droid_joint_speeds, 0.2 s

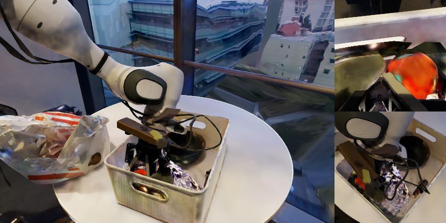R joints 42 55 -51 -113 48 110 -29, 455 -41 85, -44 13 -89, 18 98 6, 55. Camera 79 -301 544, 81 36 -46, 39 -92 -2

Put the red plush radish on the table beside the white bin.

[0.00, -0.02, -0.02, 0.00, -0.03, -0.02, 0.01, 0.82]
